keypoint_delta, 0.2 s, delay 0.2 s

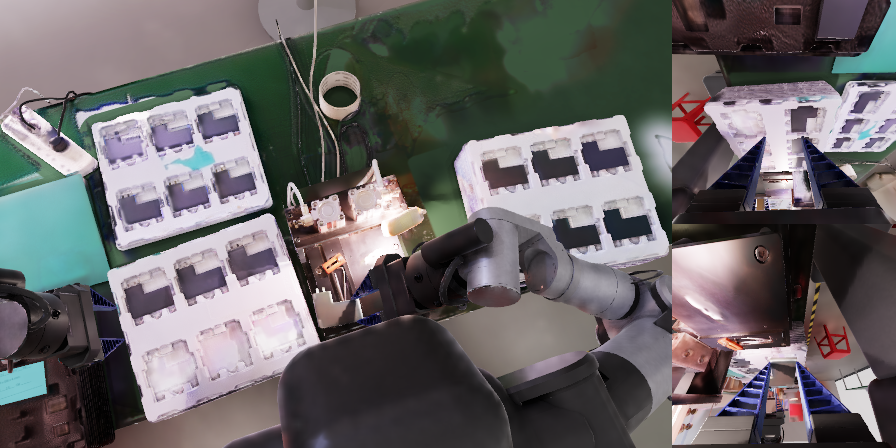R 41 928 97, -53 83 -14, 24 -1 -97, 38. L -365 909 69, 19 98 6, -31 0 95, 53. Camera 1085, 0 97 26, 100 0 0

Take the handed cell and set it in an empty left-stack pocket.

R439500490505501481501502512 L571494499487503500489503492
